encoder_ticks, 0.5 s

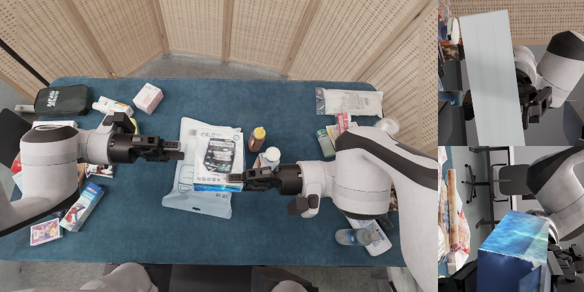R joints -2 -11 -5 -160 76 88 78, 304 -35 279, -11 99 -7, 4 7 100, 33. L joints 3 -6 17 -155 -75 85 16, 362 109 291, 6 -100 -3, -3 -3 100, 70. Camera 172 -7 843, 36 3 -93, 10 -99 1
2029,1927,1986,228,2915,3046,2933,33,2078,1979,2238,290,1198,3012,2229,70

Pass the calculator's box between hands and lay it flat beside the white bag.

2031,1923,1984,232,2944,3036,2913,0,2081,1983,2240,282,1182,3001,2223,70
